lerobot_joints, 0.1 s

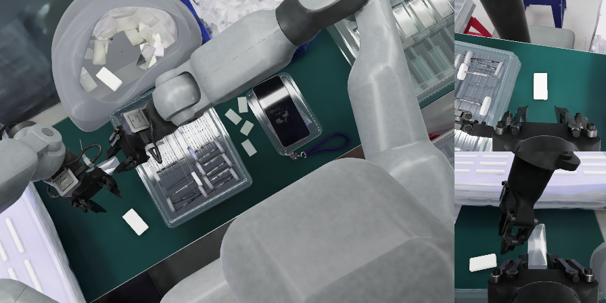R joints 26 70 -97 96 76 -13 -7, 376 155 107, 0 63 -78, 100 0 0, 31. L joints 135 62 -52 -96 0 -34 27, 309 200 79, -39 -14 -91, -21 98 -7, 46. Camera 103 22 1336, 14 -8 -99, -51 -86 0
{"right_j1.pos": 25.8, "right_j2.pos": 69.5, "right_j3.pos": -97.4, "right_j4.pos": 96.5, "right_j5.pos": 75.6, "right_j6.pos": -13.3, "right_j7.pos": -6.9, "right_grip.pos": 35, "left_j1.pos": 135.4, "left_j2.pos": 62.2, "left_j3.pos": -51.6, "left_j4.pos": -95.8, "left_j5.pos": -0.4, "left_j6.pos": -34.1, "left_j7.pos": 26.6, "left_grip.pos": 51}

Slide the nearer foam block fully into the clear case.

{"right_j1.pos": 25.8, "right_j2.pos": 69.5, "right_j3.pos": -97.4, "right_j4.pos": 96.5, "right_j5.pos": 75.6, "right_j6.pos": -13.3, "right_j7.pos": -6.9, "right_grip.pos": 26, "left_j1.pos": 139.9, "left_j2.pos": 63.0, "left_j3.pos": -52.0, "left_j4.pos": -95.6, "left_j5.pos": 1.3, "left_j6.pos": -30.9, "left_j7.pos": 24.9, "left_grip.pos": 51}
